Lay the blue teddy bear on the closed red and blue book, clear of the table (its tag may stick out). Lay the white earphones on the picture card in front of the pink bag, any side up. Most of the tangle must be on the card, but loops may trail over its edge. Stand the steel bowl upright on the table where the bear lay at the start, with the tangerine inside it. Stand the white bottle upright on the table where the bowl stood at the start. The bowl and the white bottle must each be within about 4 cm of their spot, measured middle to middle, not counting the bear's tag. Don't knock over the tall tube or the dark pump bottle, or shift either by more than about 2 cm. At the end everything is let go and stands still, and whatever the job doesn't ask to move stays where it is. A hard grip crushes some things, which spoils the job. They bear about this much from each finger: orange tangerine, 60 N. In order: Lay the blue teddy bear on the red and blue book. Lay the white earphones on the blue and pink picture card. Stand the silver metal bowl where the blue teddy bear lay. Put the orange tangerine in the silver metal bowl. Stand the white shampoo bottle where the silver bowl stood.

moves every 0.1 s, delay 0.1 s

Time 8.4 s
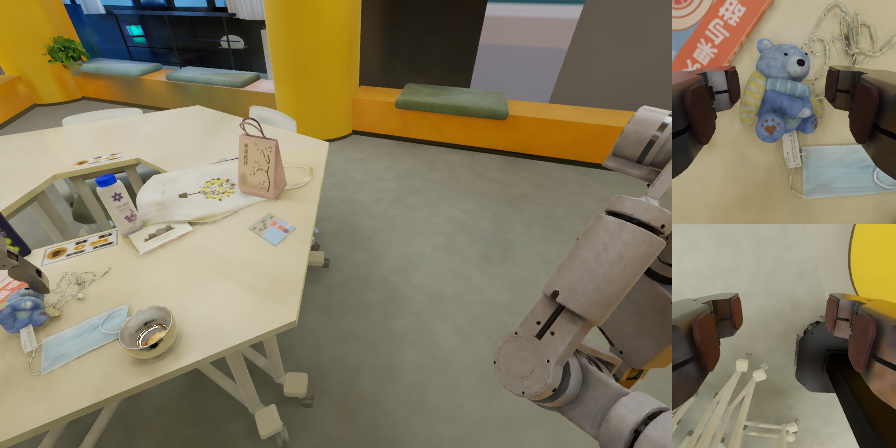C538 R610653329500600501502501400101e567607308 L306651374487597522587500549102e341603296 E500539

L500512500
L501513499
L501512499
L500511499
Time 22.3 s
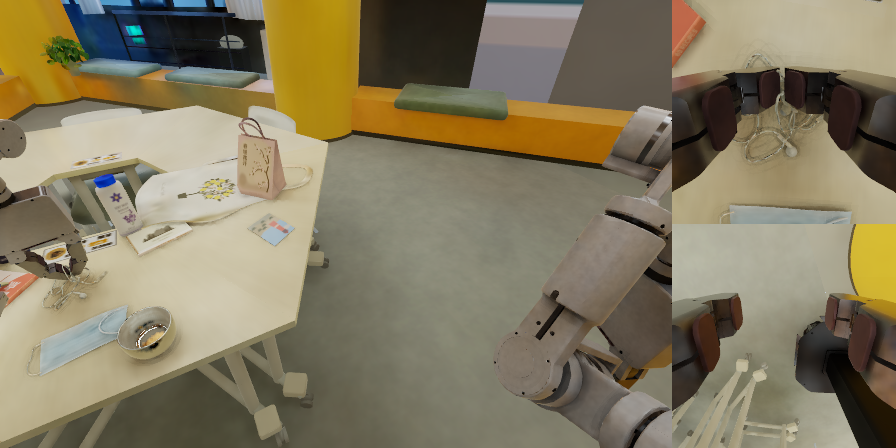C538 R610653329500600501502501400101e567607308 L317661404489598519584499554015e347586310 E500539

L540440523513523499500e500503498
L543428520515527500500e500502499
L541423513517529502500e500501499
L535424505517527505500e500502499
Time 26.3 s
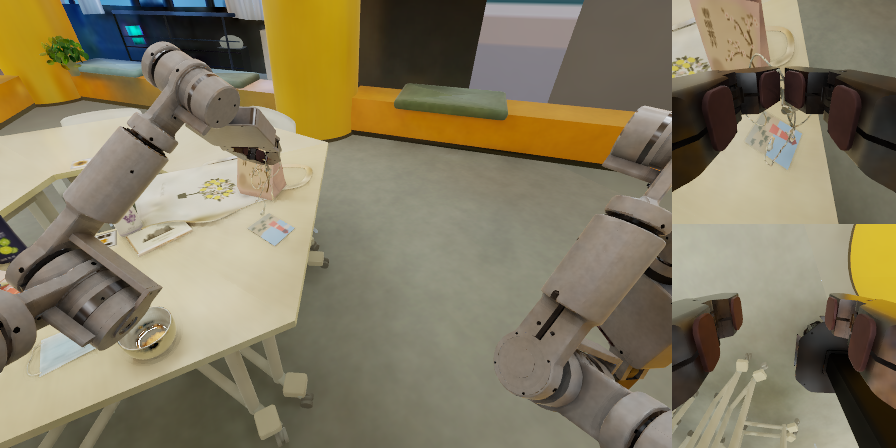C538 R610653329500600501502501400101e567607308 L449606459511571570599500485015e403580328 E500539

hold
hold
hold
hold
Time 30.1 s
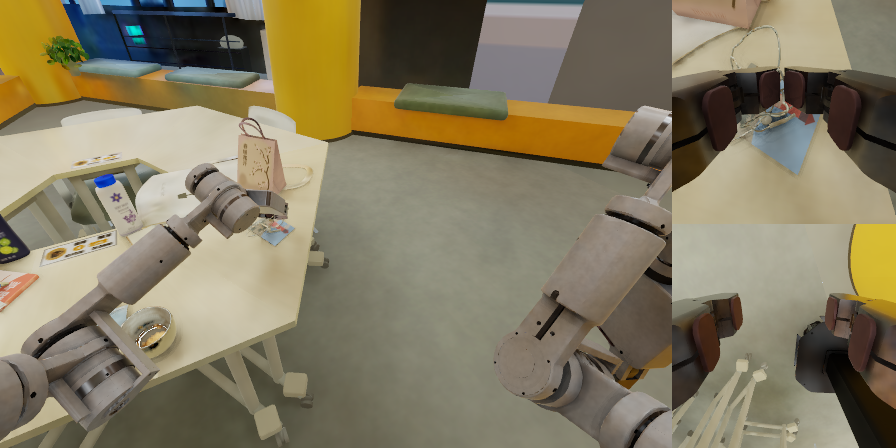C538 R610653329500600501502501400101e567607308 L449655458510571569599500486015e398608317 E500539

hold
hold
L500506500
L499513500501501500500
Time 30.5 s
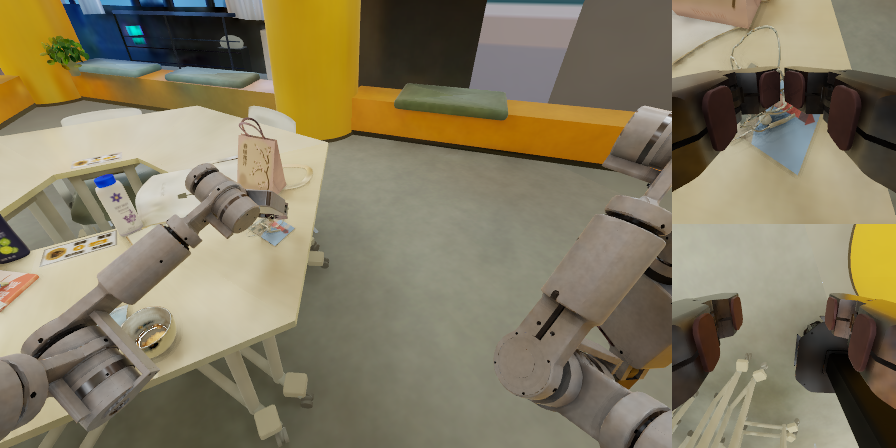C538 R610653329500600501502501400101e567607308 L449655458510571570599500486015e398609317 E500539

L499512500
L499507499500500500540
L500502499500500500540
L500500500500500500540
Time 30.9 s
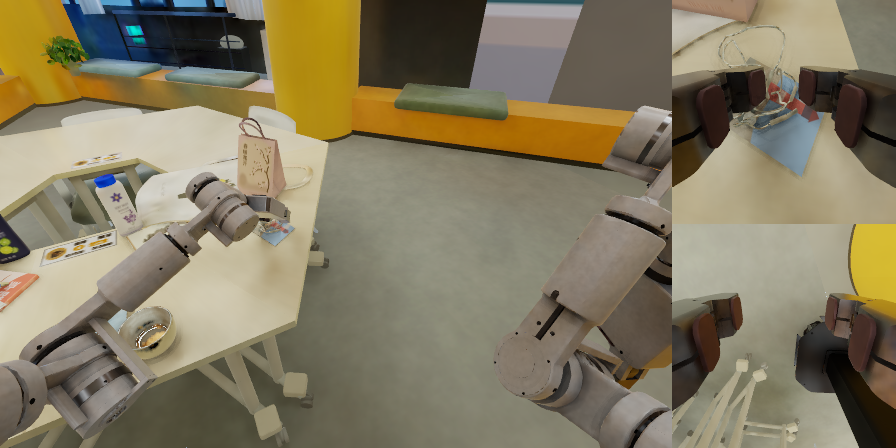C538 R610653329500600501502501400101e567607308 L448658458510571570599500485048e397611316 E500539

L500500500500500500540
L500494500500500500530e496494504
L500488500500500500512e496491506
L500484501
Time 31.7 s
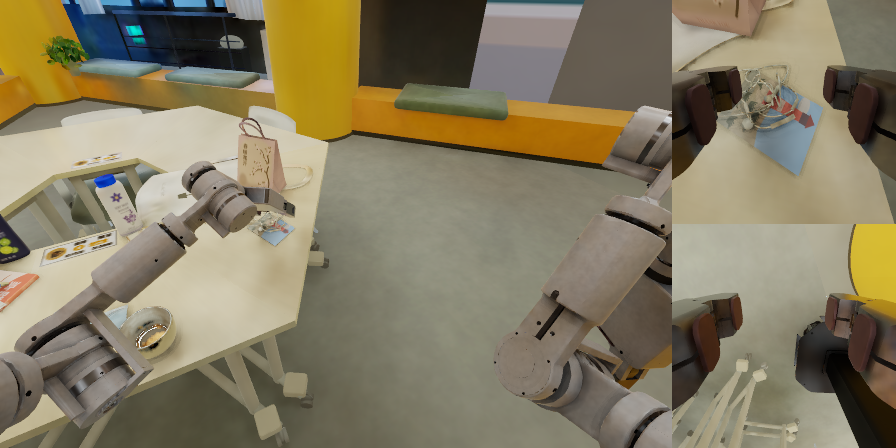C538 R610653329500600501502501400101e567607308 L449652458510570570599500485100e396607318 E500539

L501485501
L500485501
L500489500
L500495500
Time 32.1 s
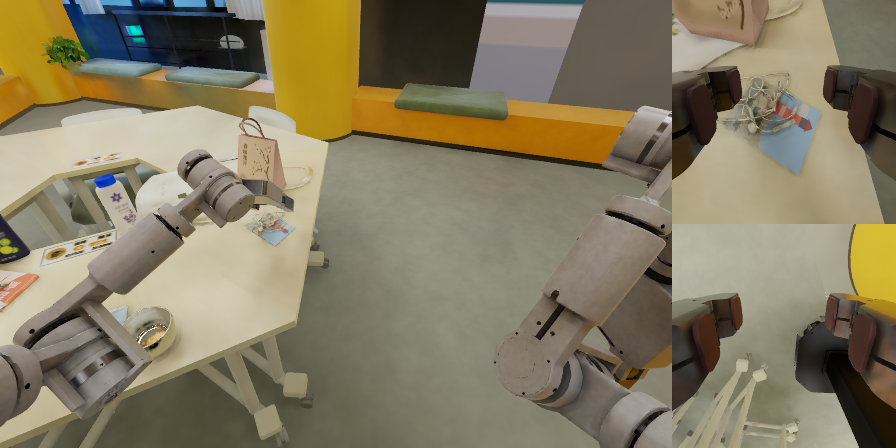C538 R610653329500600501502501400101e567607308 L448647459510570570599500486100e396605319 E500539

hold
hold
hold
hold
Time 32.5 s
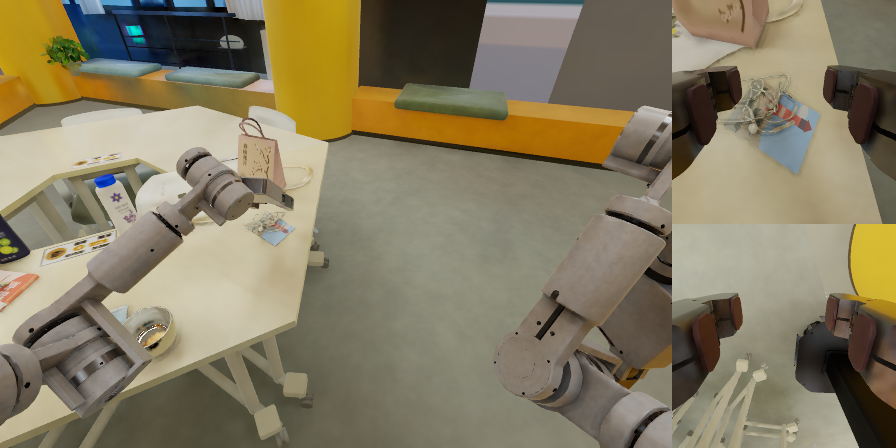C538 R610653329500600501502501400101e567607308 L448645459510570570599500486100e396604320 E500539

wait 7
L494502498497498500500e501496502
L477507491492491499500e504487507
L458511480486482497500e505478511
L448511466481477497500e508469514
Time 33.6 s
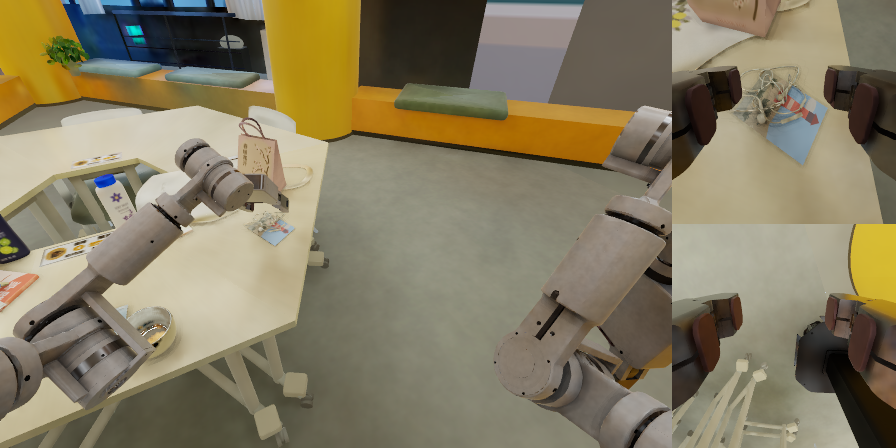C538 R610653329500600501502501400101e567607308 L444646457507574567600499491101e397602321 E500539

L447505453479474497500e510463514
L453499443479473497500e510462513
L463493441481476498500e509464510
L475489449485482499500e508470507
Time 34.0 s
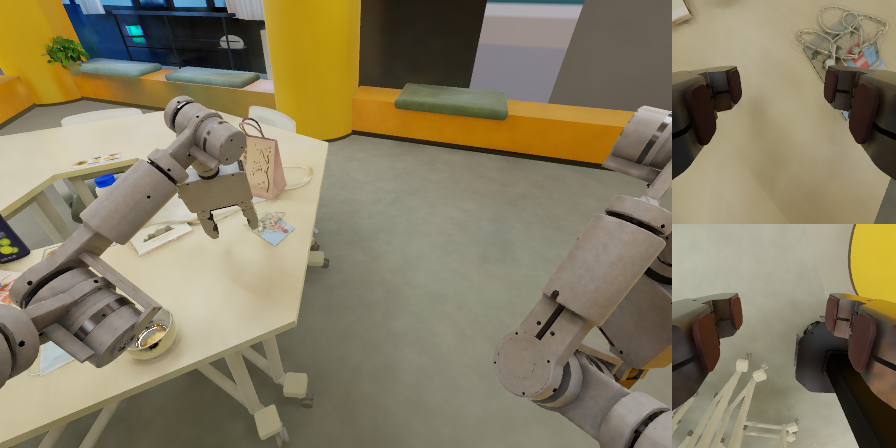C538 R610653329500600501502501400101e567607308 L420650433488592537594498534101e401586327 E500539

L486491467491489500500e505481504
L495496488496496500500e502491502
hold
hold
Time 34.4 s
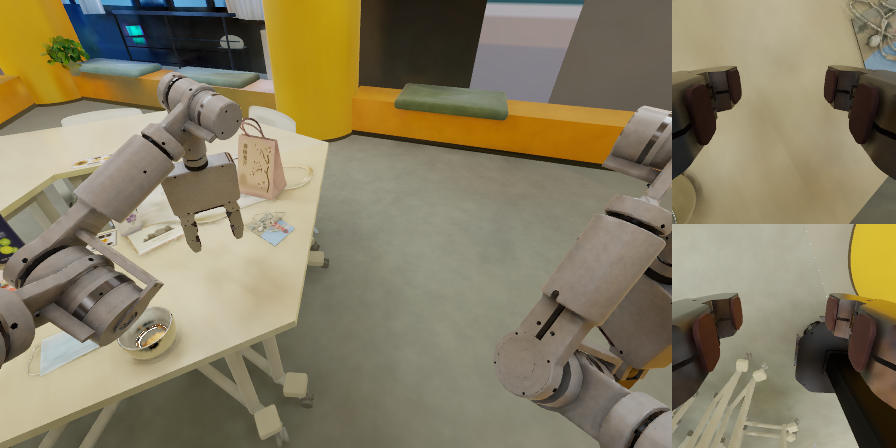C538 R610653329500600501502501400101e567607308 L414648421484596523588503547101e402579328 E500539

hold
hold
L496502488497496500500e500499500
L486507456489487500500e502493501
L475506421480477502500e503485502
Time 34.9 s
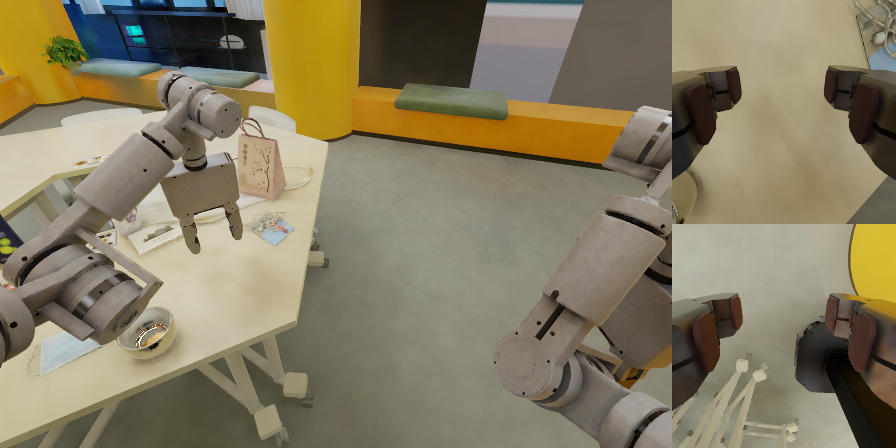C538 R610653329500600501502501400101e567607308 L413649417484597518586505551102e403578329 E500539

L471496399474471505500e505478503
L474481396474472508500e506476503
L481473412478477508500e504481502
L489478445486486506500e503487501
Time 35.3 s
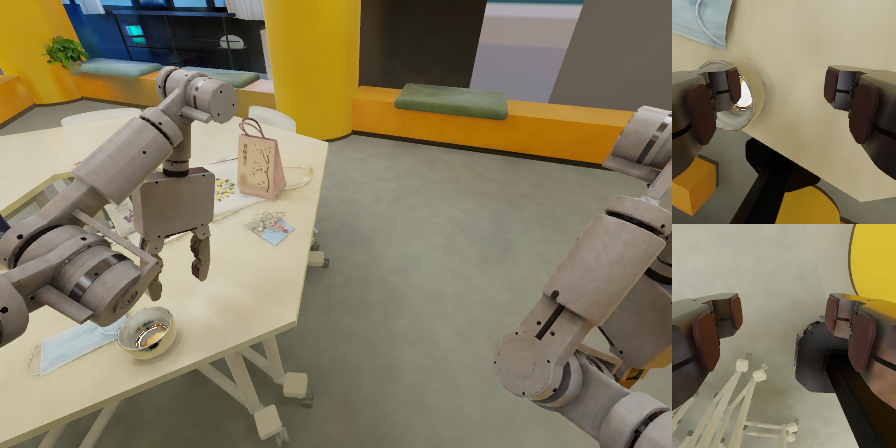C538 R610653329500600501502501400101e567607308 L402645375477594475558534574102e404571330 E500539

L497490480495495502500e501495500
L500498497
hold
hold
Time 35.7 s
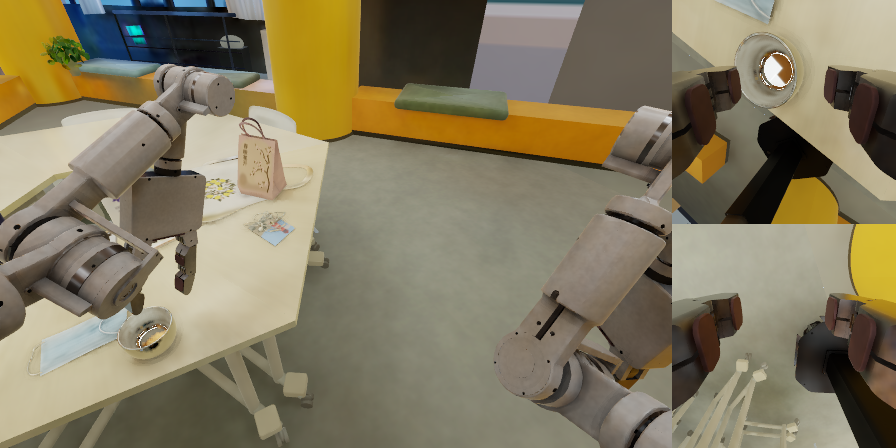C538 R610653329500600501502501400101e567607308 L400641366477591465550542575102e405569330 E500539

hold
L500507499500500500460
L499512499500500500460
L499515498
L498515498
L498515498
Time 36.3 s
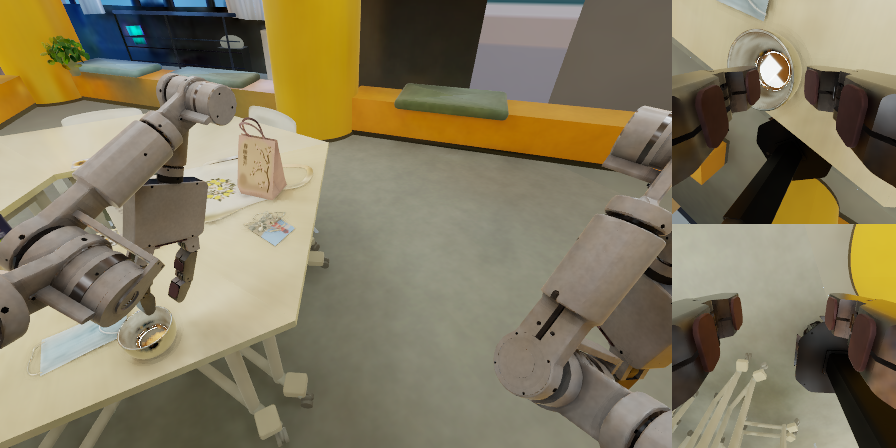C538 R610653329500600501502501400101e567607308 L400646365477591465551542575061e404572329 E500539

L499514499
L499515498
L499513498500499501500
L499513499500499501490e495505500
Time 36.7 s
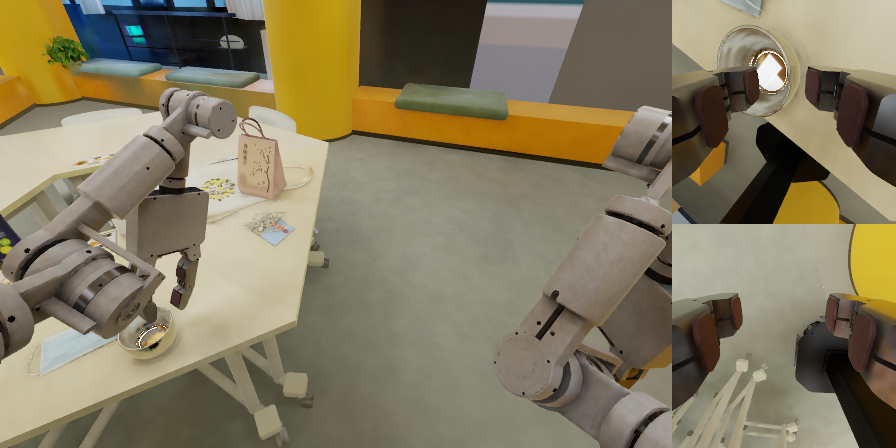C538 R610653329500600501502501400101e567607308 L400651364477591465550543575061e403577329 E500539

L499514500500500500492e494505500
L498514500
L500512500500500500496
L500509500500500500495
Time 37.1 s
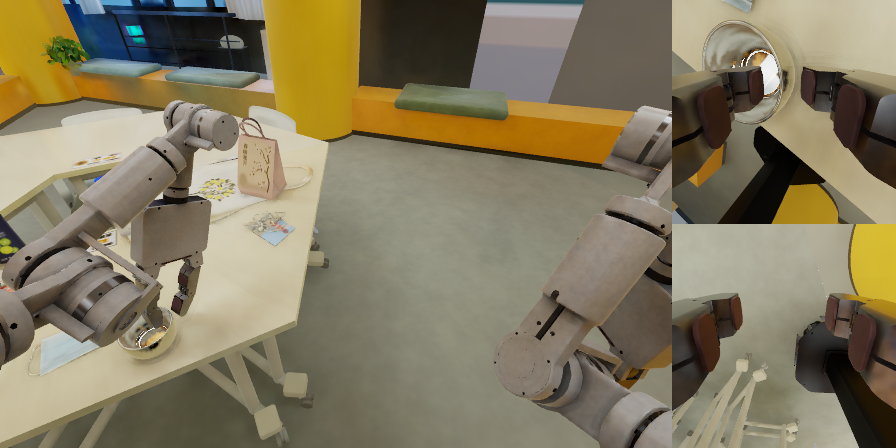C538 R610653329500600501502501400101e567607308 L400657364477590465550543576047e402580328 E500539

L499505500500500500476
L500502500500500500473
L500500500
hold
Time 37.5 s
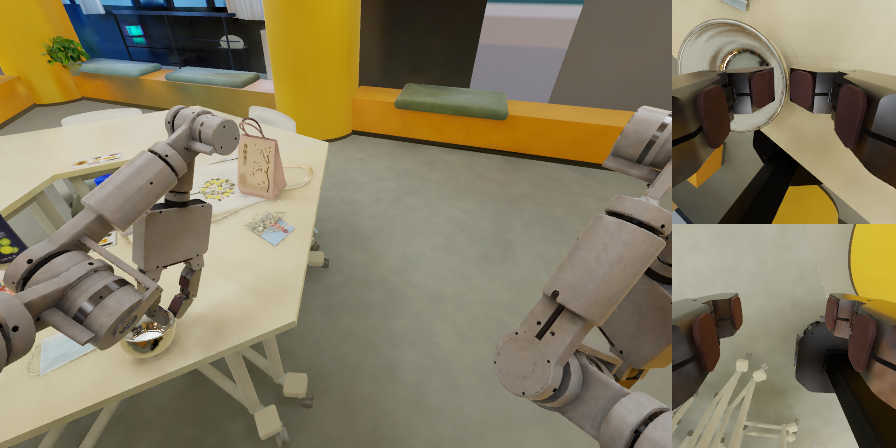C538 R610653329500600501502501400101e567607308 L400658364477591465550542576018e401581328 E500539

hold
hold
hold
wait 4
Le496496501
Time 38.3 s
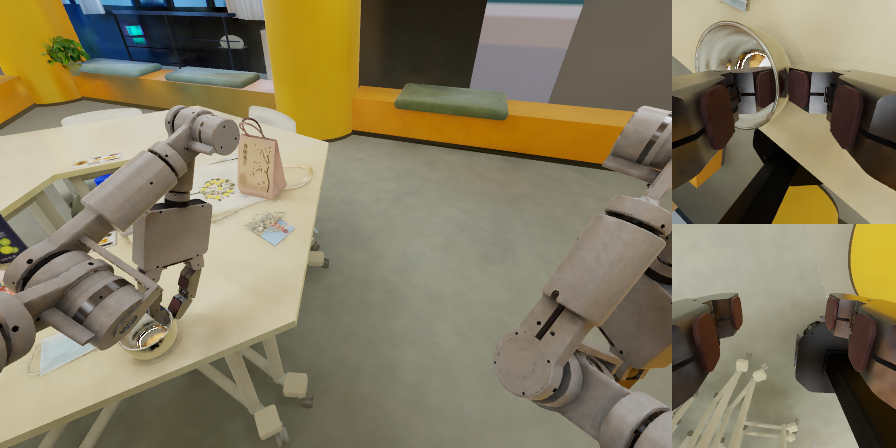C538 R610653329500600501502501400101e567607308 L400658364477591465550542576019e401581328 E500539

Le496496501
hold
L500497500
L501495499
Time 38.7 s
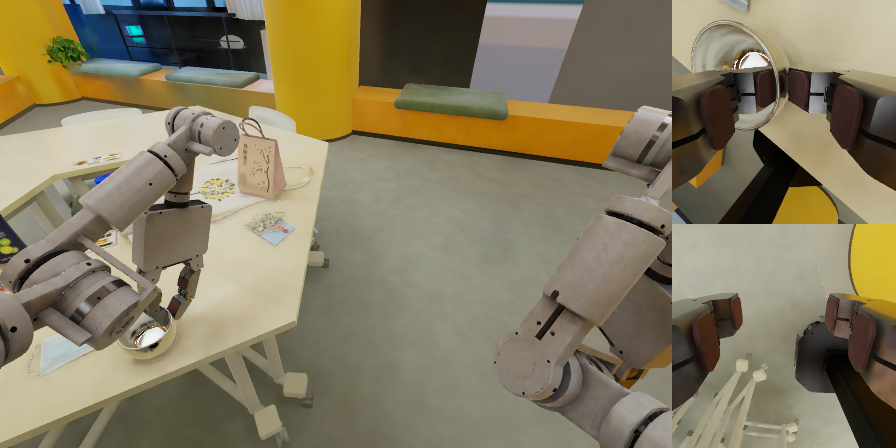C538 R610653329500600501502501400101e567607308 L399659364476590465549543576019e400581328 E500539

L501491500
L500487500
L500485500
L501486500
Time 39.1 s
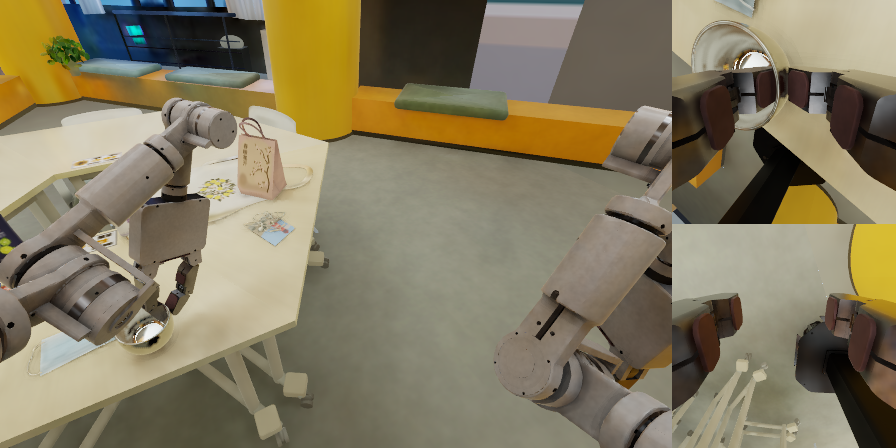C538 R610653329500600501502501400101e567607308 L399654364476591465549542576019e400579329 E500539

L500486501
L500486501
L500486500
L500489500
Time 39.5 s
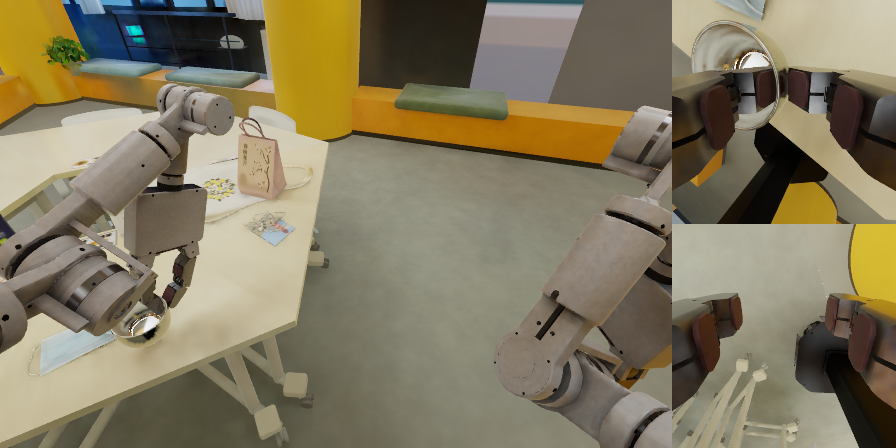C538 R610653329500600501502501400101e567607308 L399648365476591466549542576019e401575329 E500539

L500494500
hold
hold
hold
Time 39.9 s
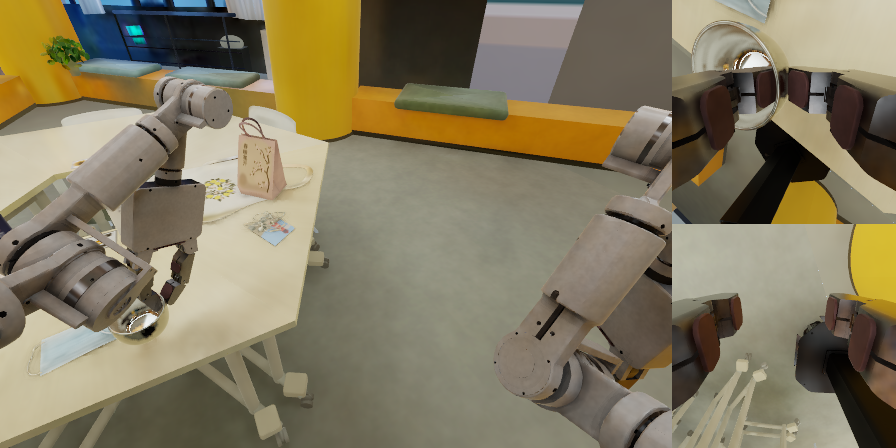C538 R610653329500600501502501400101e567607308 L399646365476591466549542576019e401573330 E500539

L497501502e498497501
L487504506500502499500e492499500
L474507510500505498500e484502500
L460509513501507498500e475505499
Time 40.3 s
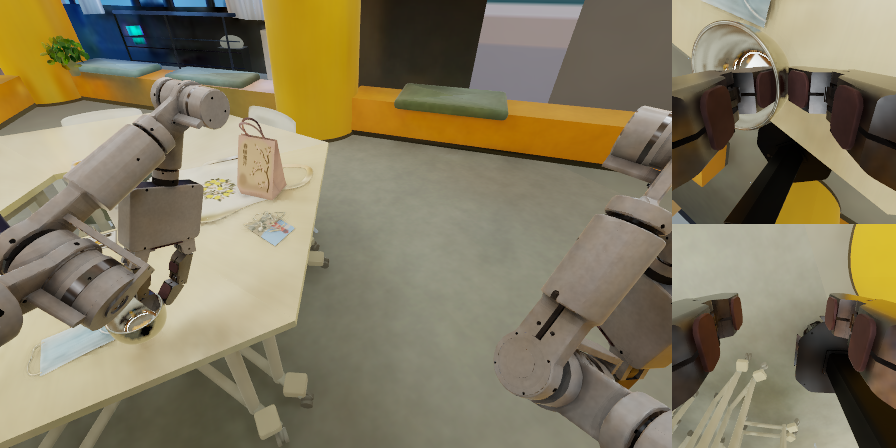C538 R610653329500600501502501400101e567607308 L396647366477591466553541574019e398573329 E500539

L448510516502509498500e468508498
L438511517502511498500e464508496
L430510515501512499500e462506495
L424508513501512500500e461505493
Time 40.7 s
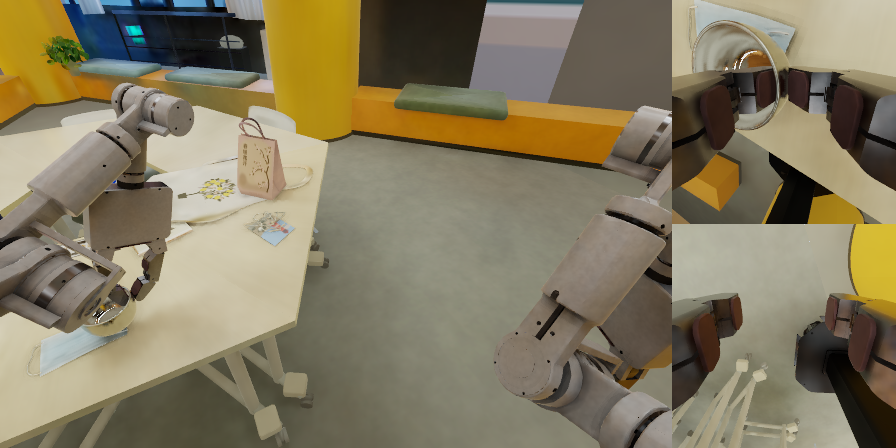C538 R610653329500600501502501400101e567607308 L373651372474592471565538566019e386576328 E500539

L422505510501512501500e460505491
L423502506500513502500e461504489
L425499503499512503500e464502489
L433497500499511503500e469502489
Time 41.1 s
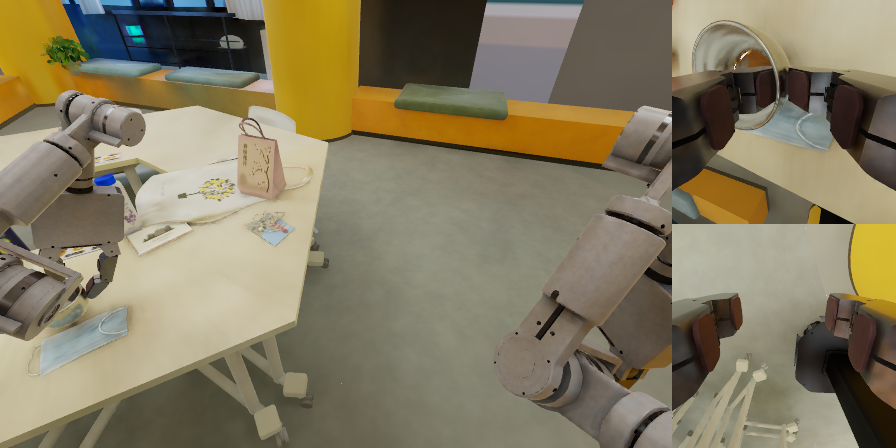C538 R610653329500600501502501400101e567607308 L341653377468592478576539551019e370578324 E500539

L443496499499509503500e473502489
L458497498499506502500e480501492
L475497498500503501500e488501495
L491499499e495502497
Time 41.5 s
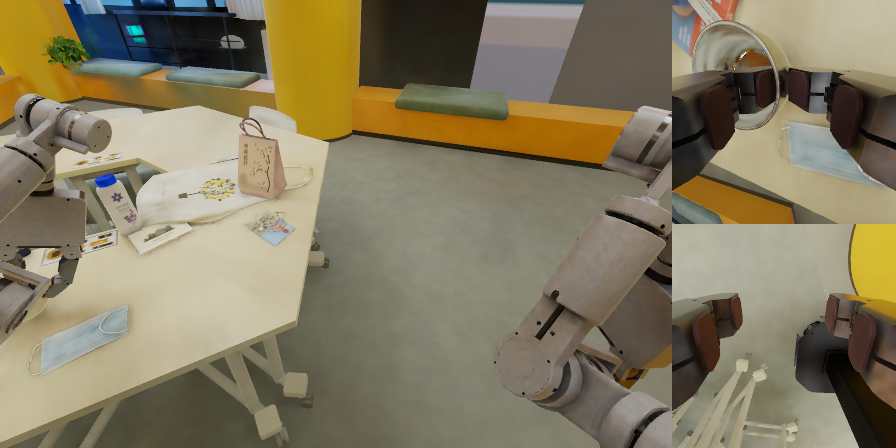C538 R610653329500600501502501400101e567607308 L320651376462591480581542541019e361578321 E500539

hold
hold
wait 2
L500506500
L500512500499501500500
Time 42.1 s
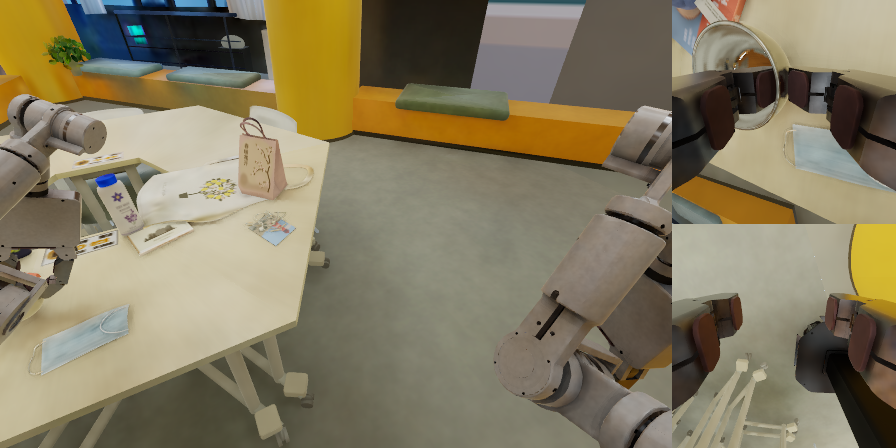C538 R610653329500600501502501400101e567607308 L318651376462591481581542541019e360579320 E500539

L500515499
L500512500
L500509500
L500507499
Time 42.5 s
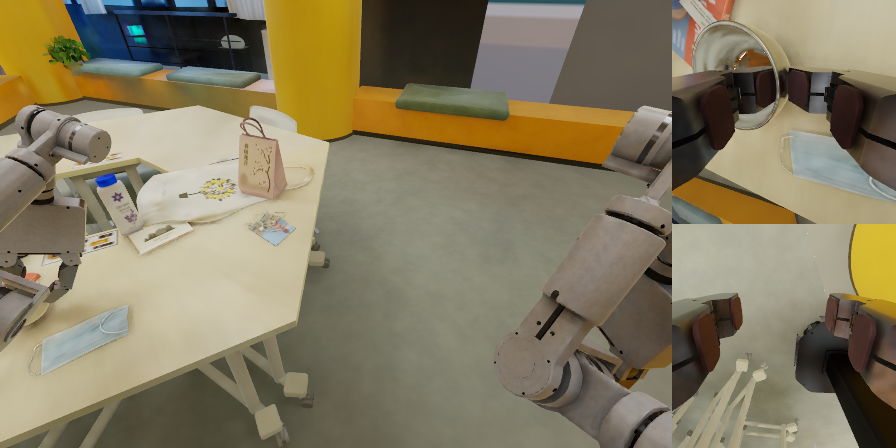C538 R610653329500600501502501400101e567607308 L318656377462591481581542540019e360581320 E500539

L500506499
L500505500
L501503500500500501537
L500501500500500501537
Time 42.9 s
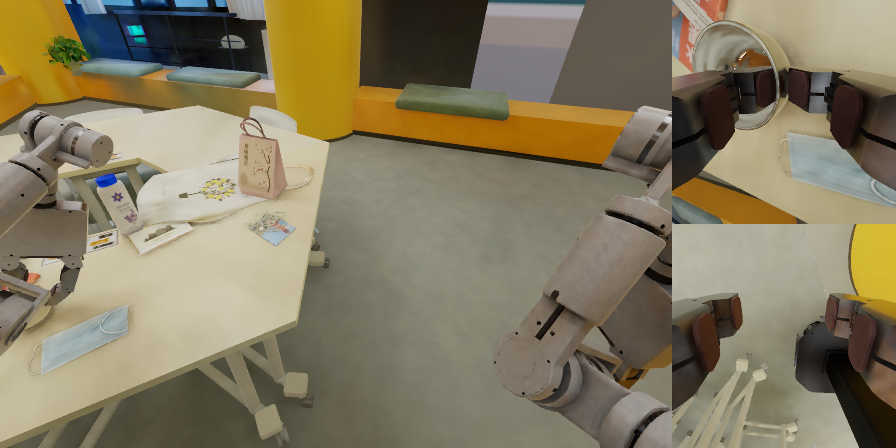C538 R610653329500600501502501400101e567607308 L318658376462590481581543540031e360582319 E500539

L500500500500500500512
hold
hold
hold
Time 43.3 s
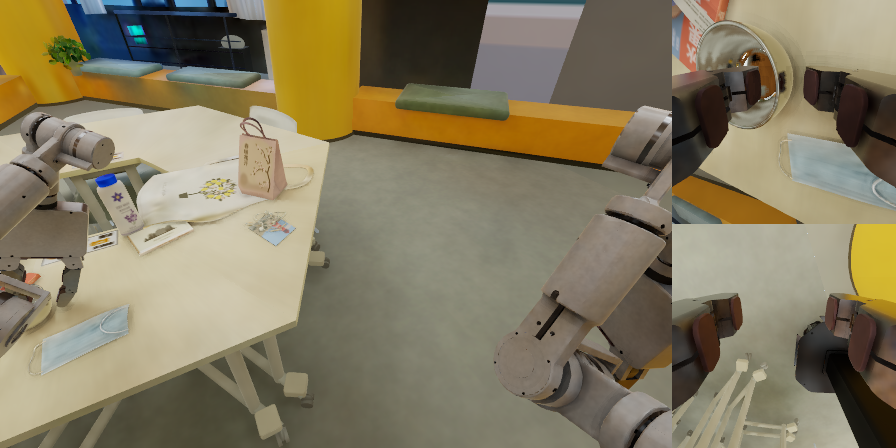C538 R610653329500600501502501400101e567607308 L318658376461590481581543540055e360582319 E500539

L500494500500500500510
L500488500500500500507
L500486501
L500486501
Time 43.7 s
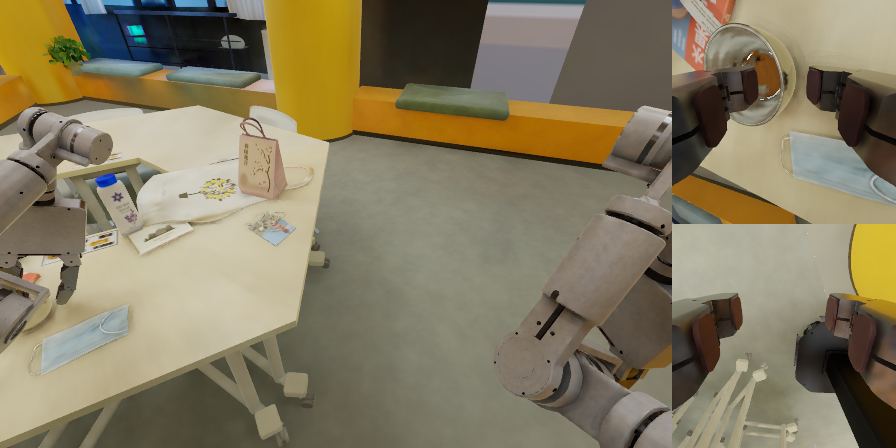C538 R610653329500600501502501400101e567607308 L318656376461590481581543540063e360581320 E500539

L500486500
L501486500500500500540
L500486501500500500540e505495503
L500485501500500500514e505494503
